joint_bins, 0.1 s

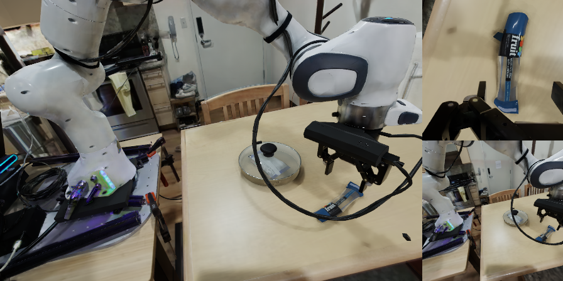R joints -19 42 -4 -94 4 136 -49, 630 -268 90, 0 0 -100, -41 91 0, 76. Camera 304 -588 494, 6 84 -54, 97 -17 -16

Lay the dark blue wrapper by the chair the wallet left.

128 128 128 128 128 128 128 219
